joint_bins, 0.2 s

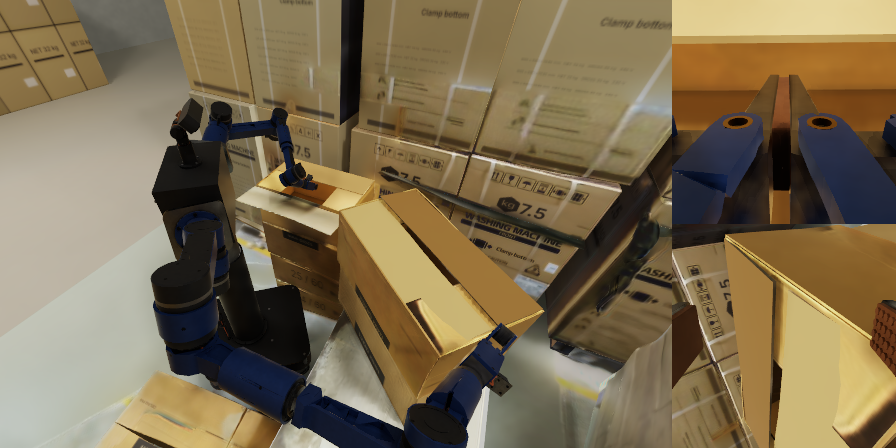R joints -7 -11 -46 160 80 26, 548 -750 584, 70 42 -58, -57 -17 -80, 74. L joints 17 59 -105 139 -110 41, 417 398 214, 51 62 -60, 76 -65 -1, 0. Camera 195 -957 1150, 18 73 -66, 97 -24 0

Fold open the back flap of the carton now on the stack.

128 128 128 128 128 128 254 121 115 125 127 129 135 0
